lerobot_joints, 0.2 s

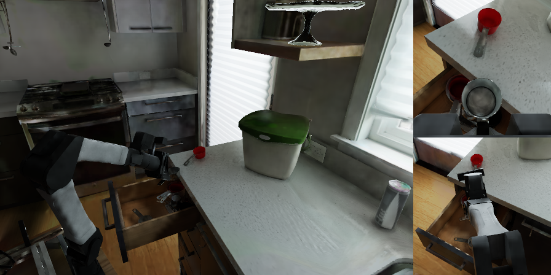R joints 23 82 48 -5 9 -7, 362 121 27, 77 16 -62, 34 -92 18, 15. Camera -56 -581 603, 61 66 -44, 74 -67 1
{"j1.pos": 23.1, "j2.pos": 81.8, "j3.pos": 48.0, "j4.pos": -4.7, "j5.pos": 8.9, "j6.pos": -6.8, "grip.pos": 20}

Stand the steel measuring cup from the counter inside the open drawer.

{"j1.pos": 22.3, "j2.pos": 78.2, "j3.pos": 48.4, "j4.pos": -7.7, "j5.pos": -1.9, "j6.pos": -16.4, "grip.pos": 0}
